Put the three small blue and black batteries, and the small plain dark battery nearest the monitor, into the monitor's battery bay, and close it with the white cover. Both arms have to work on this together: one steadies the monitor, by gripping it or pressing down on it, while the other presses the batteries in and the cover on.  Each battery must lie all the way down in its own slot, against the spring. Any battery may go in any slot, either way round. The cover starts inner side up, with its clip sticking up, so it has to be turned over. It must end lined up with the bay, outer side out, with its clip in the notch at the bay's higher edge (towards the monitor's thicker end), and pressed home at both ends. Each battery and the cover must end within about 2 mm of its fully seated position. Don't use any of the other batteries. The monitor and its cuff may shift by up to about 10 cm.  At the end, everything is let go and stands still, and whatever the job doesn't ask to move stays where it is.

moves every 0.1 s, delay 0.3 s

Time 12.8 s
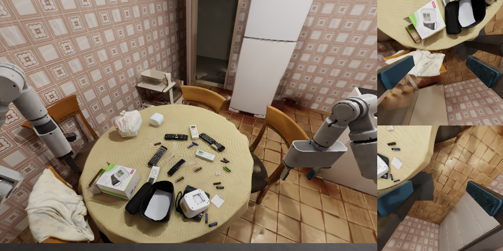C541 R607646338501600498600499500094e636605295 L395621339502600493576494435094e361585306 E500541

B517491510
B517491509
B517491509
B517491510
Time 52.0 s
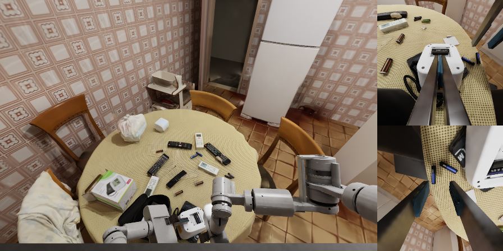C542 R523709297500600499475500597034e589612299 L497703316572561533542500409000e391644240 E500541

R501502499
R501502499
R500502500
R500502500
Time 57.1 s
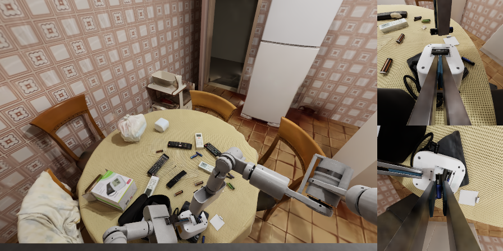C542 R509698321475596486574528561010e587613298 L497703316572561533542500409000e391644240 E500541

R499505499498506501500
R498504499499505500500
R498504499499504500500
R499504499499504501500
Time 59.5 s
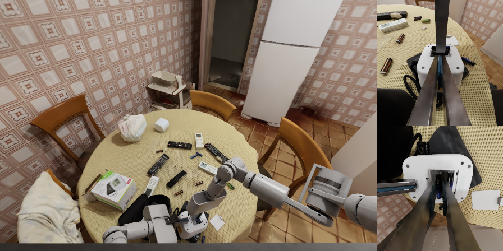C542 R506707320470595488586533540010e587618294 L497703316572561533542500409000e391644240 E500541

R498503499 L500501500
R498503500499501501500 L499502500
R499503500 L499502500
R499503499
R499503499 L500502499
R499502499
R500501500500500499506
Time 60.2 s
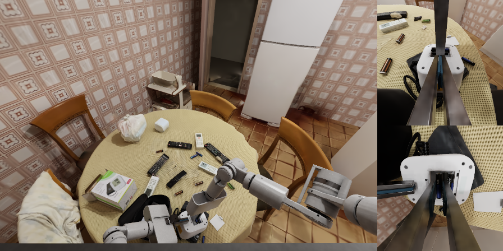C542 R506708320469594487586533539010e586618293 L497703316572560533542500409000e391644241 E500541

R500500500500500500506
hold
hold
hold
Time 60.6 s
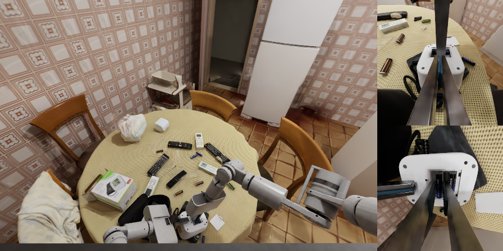C542 R505709320469594487586533539013e585618293 L497703316572560533542500409000e391644241 E500541

hold
R500499500
R500498501
R500497502
R500497502
R499498501
R500498501
R500497501
R499497502500500500485
R499498502500500500485
R499498502500500500495
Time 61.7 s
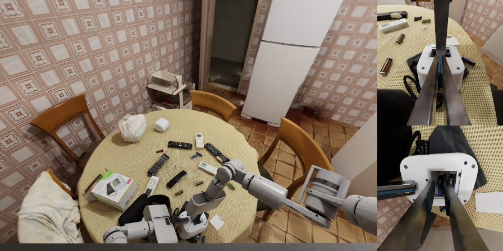C542 R505709320469594487586534539015e585618293 L497703316572560533542500409000e391644241 E500541

R499498502
hold
hold
hold
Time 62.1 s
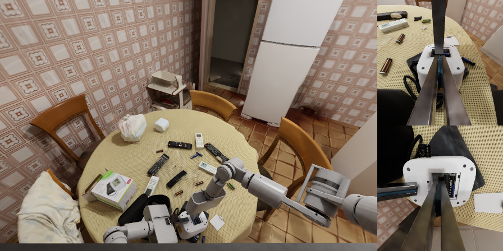C542 R505708321469594487586534539000e585617294 L497703316572560533542500409000e391644241 E500541

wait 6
R500502500
R500503499
R500503499
R500503500
R500502500
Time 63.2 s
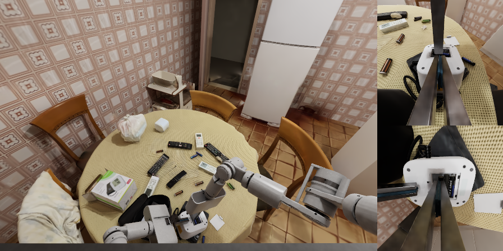C542 R505708321469594487586533539000e585617294 L497703316572560533542500409000e391644241 E500541

R500502500
R500502500
R499502500
R500503500
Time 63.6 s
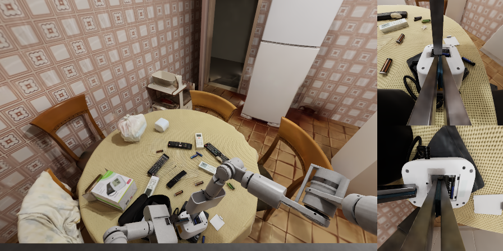C542 R505708321469594487586534539000e584617294 L497703316572560533542500409000e391644241 E500541

R500503500
hold
R500501500
R500502500
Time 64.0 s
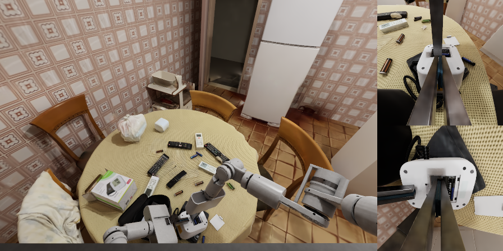C542 R505709321469594487586534539000e584617294 L497703316572560533542500409000e391644241 E500541

hold
R500501500
R500502500
R500500500
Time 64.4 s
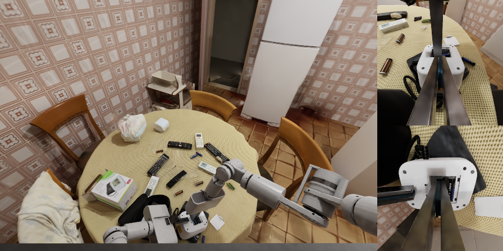C542 R505710321469594487586534539000e584617294 L497703316572560533542500409000e391644241 E500541

R500500500
hold
hold
hold
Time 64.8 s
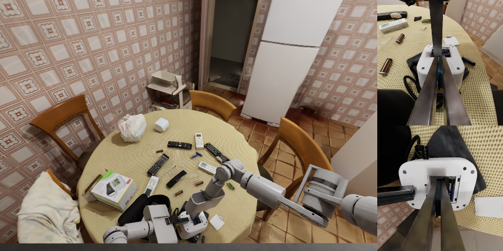C542 R504710321469594487585534539000e584617294 L497704317572560533542500409000e391644241 E500541

hold
R504489499500501499519
R507478498500502499519
R511475487500507496521
R513475476500512493509
R514475471501513492511
R513475470501515492507
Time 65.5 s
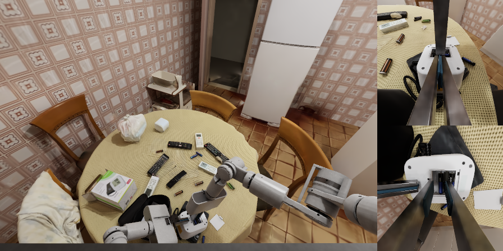C542 R506705319470595488588532535021e587618294 L497703317572560533542500409000e391644241 E500541

R508487483501508496500
R503497496
hold
hold
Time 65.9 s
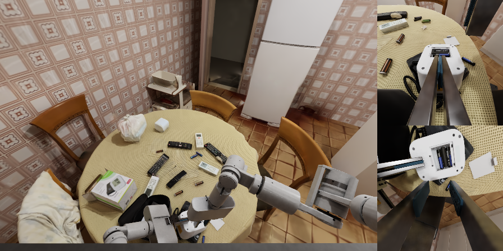C542 R511694309478597493596523517034e593619293 L497703316572560533542500409000e392644241 E500541

hold
R500505498500503498500e496502497
R501517493499510494500e488508489
R502530487499518491500e479515480
R503536482500522489500e474518473
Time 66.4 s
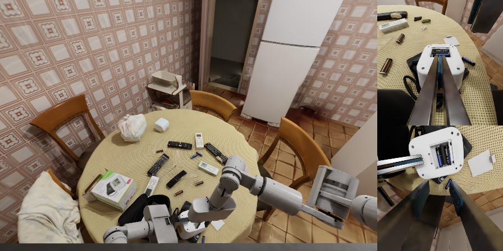C542 R512694308479598494596522516034e593620292 L497703316572560533542500409000e392644241 E500541

R504533479501523488500e472517471
R503526480502519490500e475513474
R501515486501512494500e484507483
R500505494500505497500e493502493
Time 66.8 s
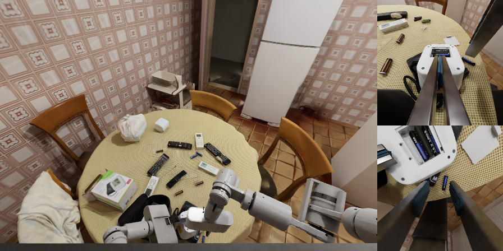C542 R513707303492600498599508489034e586625285 L497703317572560533542500409000e392644241 E500541

hold
hold
hold
hold
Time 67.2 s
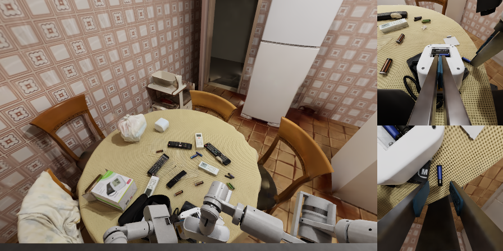C542 R514713297500600499597500475034e579628278 L497703317572560533542500409000e392644241 E500541

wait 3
R501504503501498501495
R502508507501496501495
R502509507500496500493
R501509506500497500494
R500508504
R500507502
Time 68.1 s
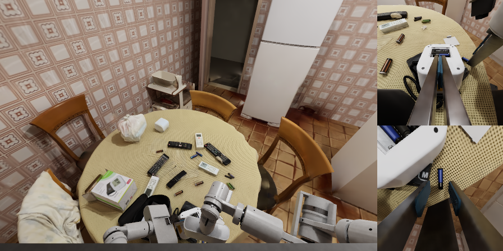C542 R514715299499600500597501477030e579628278 L497703317572560533542500409000e392644241 E500541

R500507501
R499507501
R499504500500500500481
R500501499500500500481
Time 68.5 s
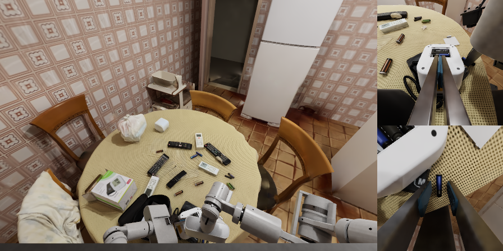C542 R515719301499600500598501479026e579628279 L497703317572560533542500409000e392644241 E500541

R500500500500500500490
hold
hold
hold
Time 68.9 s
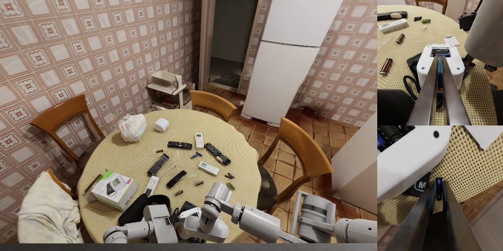C542 R515720301499600501598501479010e579628279 L497703317572560533542500409000e392644241 E500541

R500482500
R500465500
R500462504500498501500
R499463507500496502500
R497467516500493503500
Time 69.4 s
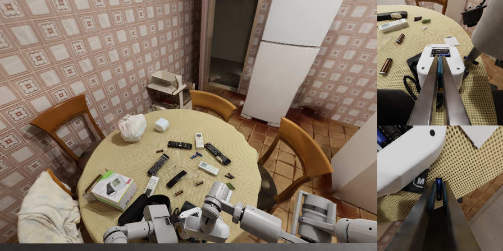C542 R515716300499600500598500479010e579627279 L497703317572560533542500409000e392644241 E500541

R494470524500490505500
R492473532500487507500
R492476536499485508500
R493483527499489507500
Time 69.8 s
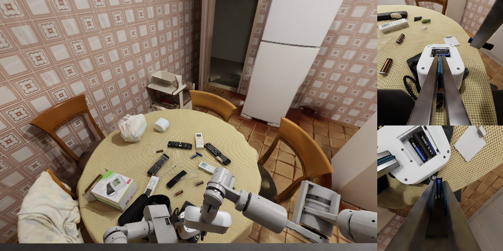C542 R513701305495600499599505488010e582624285 L497703317572560533542500409000e392644241 E500541

R495490517500493505500
R496493512500493504500
R497494511500494503500
R496501507500493503500
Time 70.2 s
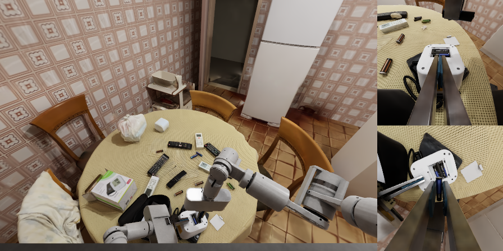C542 R510692317485599497599515506010e584618293 L497703317572560533542500409000e392644241 E500541

R495508502499492504500
R496511499499492505500
R496511498500493505500
R498507499500496502500
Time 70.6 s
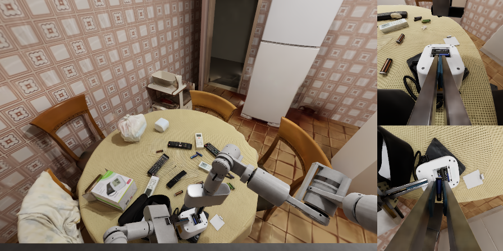C542 R508691321481598495597520517010e585617295 L497703317572560533542500409000e392644241 E500541

R498506499500496502500
R497508499500494503500
R496507498499495503500
R497507499499495503500
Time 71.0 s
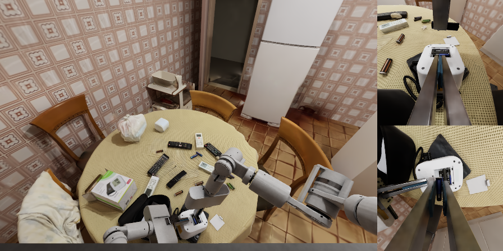C542 R507695321476597493593525526010e586618294 L497703317572560533542500409000e392644241 E500541

R498507499500495503500
R498506499500496502500
R498505499500497502500
R498504499500498502500
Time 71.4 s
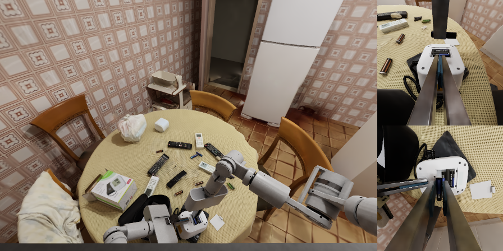C542 R506698320473596491590529533010e586618293 L497703317572560533542500409000e392644241 E500541

R498504499500498501500
R498504500500498501500
R498503500
R498503499499498501500
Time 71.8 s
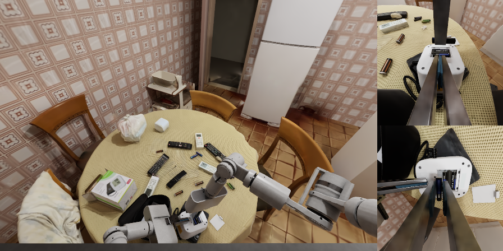C542 R505701320471595490587531537010e587619292 L497703317572560533542500409000e392644241 E500541

R499503499
R499502500
R499502500
R499502500
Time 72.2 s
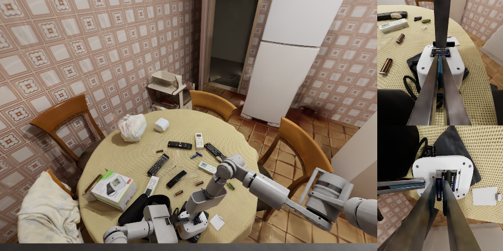C542 R505703320470595488586532539010e586619292 L497703317572560533542500409000e392644241 E500541

R499502500
R499501499
R499501499
R499502500
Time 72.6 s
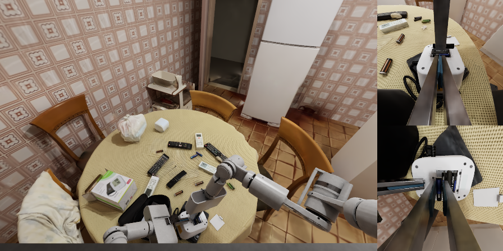C542 R505703320470595488586532539010e586619292 L497703317572560533542500409000e392644241 E500541

R499502500
R499502500
R499502500
R499502499
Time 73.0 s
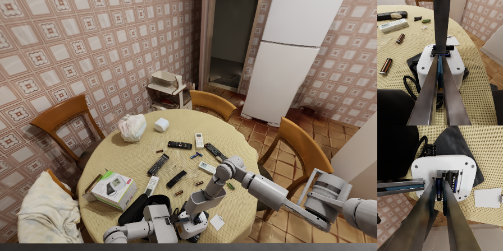C542 R505704319470595488586533539010e585619292 L497703317572560533542500409000e392644241 E500541

R499502499
R499501500
hold
hold
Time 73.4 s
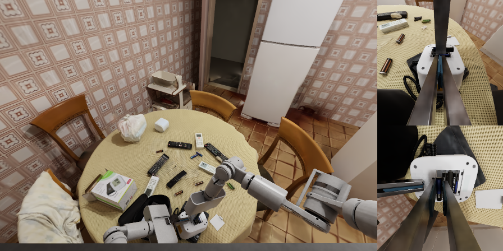C542 R504705319470594488586533539010e585620292 L497703317572560533542500409000e392644241 E500541

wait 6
R499501501
R498502503
R498502503500499500500
R498503503
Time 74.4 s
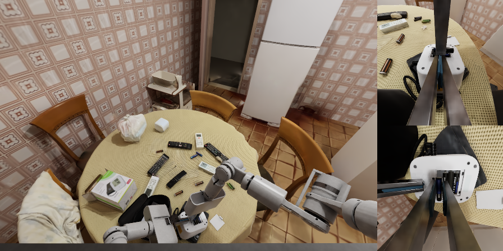C542 R504706319470594488586533539010e584620291 L497703317572560533542500409000e392644241 E500541

R499503501
R499503500
R499503500
R499501500500500501506
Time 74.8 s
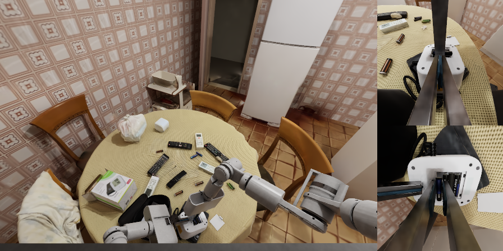C542 R503707319470594487586533540010e582619291 L497703317572560533542500409000e392644241 E500541

R500500500500500500506
hold
hold
hold
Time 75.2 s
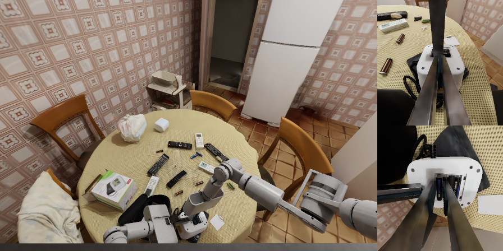C542 R503708320469594487585533540013e582619291 L497703317572560533542500409000e392644241 E500541

hold
R503497498
R505495496
R504497497500500500485
R503500498500500500485
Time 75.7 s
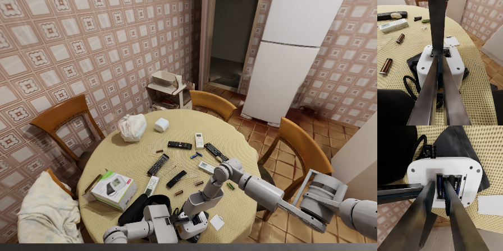C542 R503708320469594487585533540015e582619291 L497703317572560533542500409000e392644241 E500541

R502500498500500500495
R502500498
R502500498
R502500498
